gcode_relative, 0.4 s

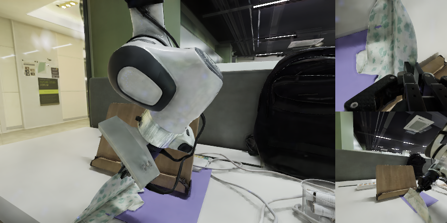R 397 -42 95, 12 65 -75, 8 75 66, 9. Camera 77 -330 310, 88 45 -13, 45 -89 0

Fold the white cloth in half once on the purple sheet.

G91 G1 X-0.5 Y-8.8 Z-10.5 A2.5 B-0.1 C0.0 S0.0
